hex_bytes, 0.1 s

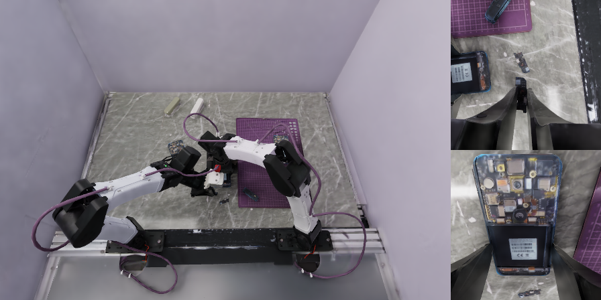R 11 937 458, 2 96 27, 100 -2 1, 71. L -25 861 340, 78 61 -10, -12 -1 -99, 14. Camera 954, 2 85 52, 100 -3 0

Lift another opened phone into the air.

800800800800800800A50800800800800800800FFF
